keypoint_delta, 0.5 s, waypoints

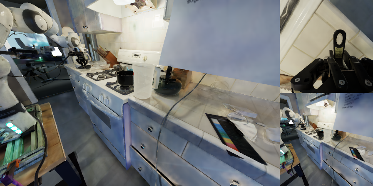R -672 251 1109, 2 99 10, -100 2 3, 26. Camera 312, 1 48 88, 100 -2 0

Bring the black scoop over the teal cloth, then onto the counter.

R497528500471500501524499500
